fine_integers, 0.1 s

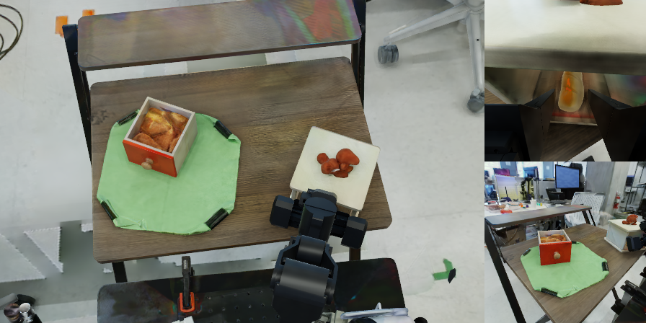R 383 -144 35, 78 -31 -55, -37 -93 1, 41. Camera -125 57 1204, 47 -3 -88, -6 -100 0
38325,-14401,3505,25658,-4783,13825,4149

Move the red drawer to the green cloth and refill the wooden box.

38323,-14417,3511,25653,-4787,13828,4260
